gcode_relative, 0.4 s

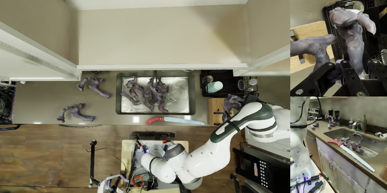R 503 -491 338, 37 1 -93, 92 -17 37, 26. Camera 420 54 1150, 9 6 -99, 5 -100 -6

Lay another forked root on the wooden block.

G91 G1 X1.9 Y-8.8 Z0.6 A0.1 B-0.6 C-1.0 S0.1
